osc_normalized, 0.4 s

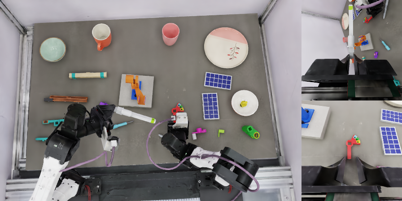R 254 -137 23, 87 -3 -48, -3 -100 2, 36. L 258 115 321, 35 -78 -53, -52 31 -80, 13. Camera -14 -11 1441, 26 -1 -97, -5 -100 0

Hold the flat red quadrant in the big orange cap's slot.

[0.002, -0.002, 0.002, -0.005, 0.005, -0.005, 0.15, 0.000, 0.000, 0.000, 0.000, 0.000, 0.000, 1.00]
